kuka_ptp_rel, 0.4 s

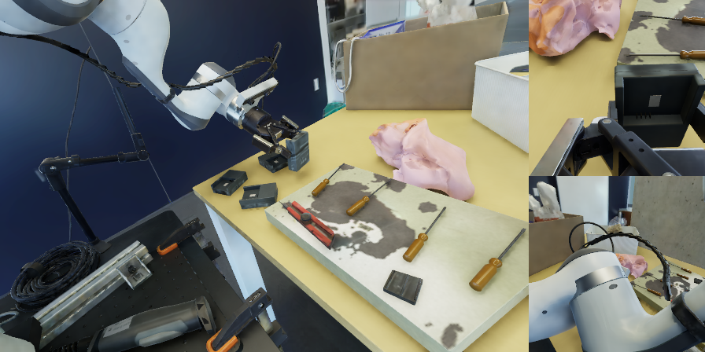R joints 26 59 6 -77 -63 99 -42, 662 145 85, 24 -84 -49, -96 -27 -1, 66. Camera 294 -361 377, 39 78 -49, 81 -55 -22

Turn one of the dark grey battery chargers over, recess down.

PTP_REL {A1 1.29, A2 1.58, A3 -1.15, A4 -0.24, A5 -2.22, A6 0.46, A7 1.42}
GRIP(26.0)
